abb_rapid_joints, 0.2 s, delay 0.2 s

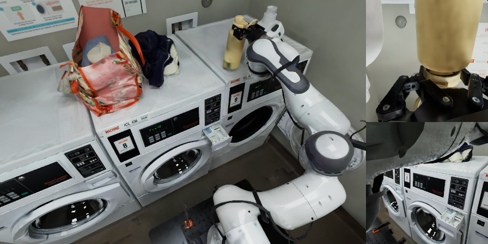R joints -99 65 96 -95 -1 179 -65, 684 -460 249, 100 -1 3, 1 100 0, 69. Camera -5 204 642, 56 -29 -78, -46 -89 0
MoveAbsJ [-98.8,64.7,95.7,-95.2,-0.7,179.1,-64.6], vmax, fine, tool0;
g_MoveTo 69.5;

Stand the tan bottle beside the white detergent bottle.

MoveAbsJ [-98.5,65.1,95.7,-94.8,-0.9,179.0,-64.7], vmax, fine, tool0;
g_MoveTo 29.6;
